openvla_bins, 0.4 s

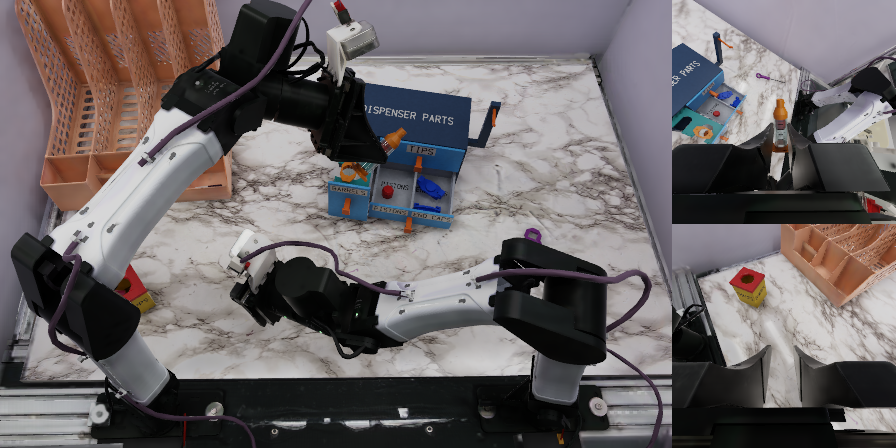R -145 98 875, -83 -24 51, 47 -79 39, 36. L 52 -101 720, 93 14 34, 23 50 -83, 21. Camera 917, 1 -50 -87

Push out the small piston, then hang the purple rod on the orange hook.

164 129 130 120 151 132 103 129 119 133 134 125 121 1
